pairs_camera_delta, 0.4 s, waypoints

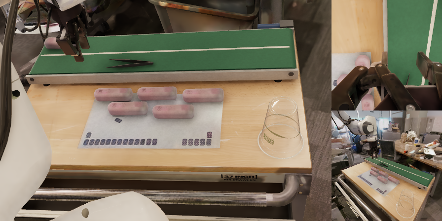R -210 -147 1022, 16 68 72, 16 -74 66, 46. Camera 697, -16 -68 -72

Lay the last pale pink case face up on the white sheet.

position x=-85 y=-71 z=+77 rotation rx=+0.1 ry=+0.9 rz=+1.0 grip=+2
